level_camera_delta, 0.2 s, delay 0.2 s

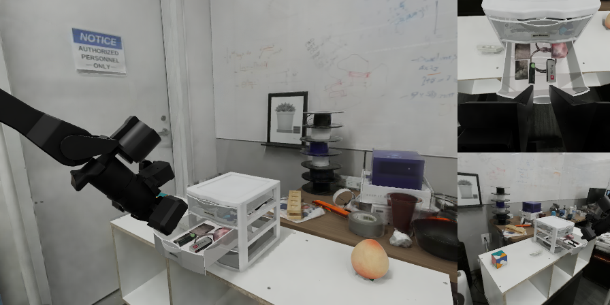R -136 240 480, 42 78 47, 75 0 -66, 21. Camera 390, -1 19 98, 100 4 0

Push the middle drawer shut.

R494506491499492489480
